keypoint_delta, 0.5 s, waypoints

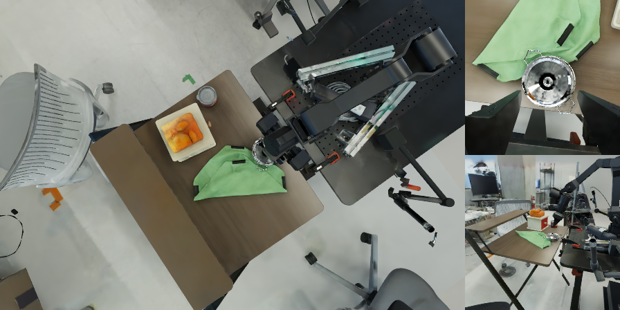R 133 859 60, -25 94 -23, -65 1 76, 60. Camera 985, 0 100 4, 100 0 0

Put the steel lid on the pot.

R535466527468481476474482470
